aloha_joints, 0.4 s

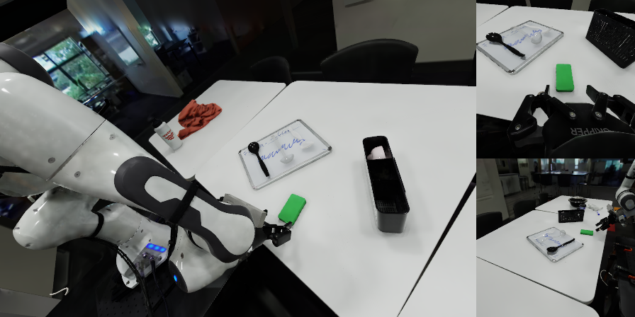R joints -62 26 3 -142 106 137 12, 347 -321 60, 76 7 -64, 10 -99 1, 88. Camera 217 -627 620, 29 72 -63, 65 -63 -42
[-1.079, 0.457, 0.056, -2.483, 1.848, 2.390, 0.205, 1.00]

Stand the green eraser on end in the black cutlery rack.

[-1.057, 0.552, 0.058, -2.421, 1.896, 2.386, 0.170, 1.00]
